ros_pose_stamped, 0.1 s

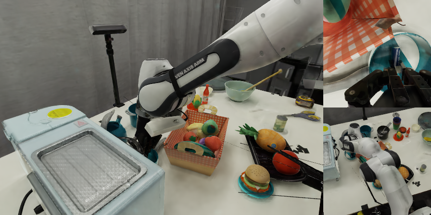R 744 181 18, 1 19 -98, 18 97 19, 13. Camera 362 545 502, 56 -68 -47, -77 -64 1
pose: {position: {x: 0.7435, y: 0.1810, z: 0.0178}, orientation: {x: -0.090, y: -0.991, z: -0.097, w: 0.003}}
gripper: {position: 0.0134}

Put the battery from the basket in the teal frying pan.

pose: {position: {x: 0.7484, y: 0.1799, z: 0.0243}, orientation: {x: -0.099, y: -0.991, z: -0.087, w: 0.000}}
gripper: {position: 0.0000}
